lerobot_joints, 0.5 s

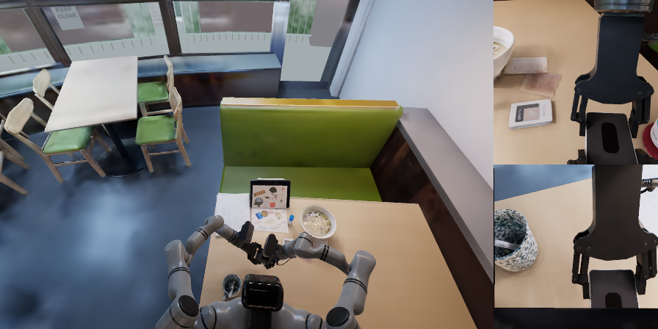R joints 50 85 -133 -97 -111 -66 170, 310 -60 104, 9 33 -94, 96 -29 -1, 60. L joints -52 -99 122 50 74 69 -94, 323 -14 106, -16 -69 -71, -97 22 0, 61. Camera -73 56 1288, 65 2 -76, 6 -100 2
{"right_j1.pos": 49.8, "right_j2.pos": 85.1, "right_j3.pos": -132.9, "right_j4.pos": -97.5, "right_j5.pos": -111.1, "right_j6.pos": -66.4, "right_j7.pos": 169.7, "right_grip.pos": 91, "left_j1.pos": -51.8, "left_j2.pos": -99.4, "left_j3.pos": 121.6, "left_j4.pos": 49.5, "left_j5.pos": 74.2, "left_j6.pos": 69.1, "left_j7.pos": -94.5, "left_grip.pos": 93}

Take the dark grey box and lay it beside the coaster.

{"right_j1.pos": 49.8, "right_j2.pos": 85.1, "right_j3.pos": -133.1, "right_j4.pos": -98.1, "right_j5.pos": -111.9, "right_j6.pos": -66.4, "right_j7.pos": 170.5, "right_grip.pos": 29, "left_j1.pos": -51.8, "left_j2.pos": -99.4, "left_j3.pos": 121.6, "left_j4.pos": 49.6, "left_j5.pos": 74.3, "left_j6.pos": 69.1, "left_j7.pos": -94.4, "left_grip.pos": 100}
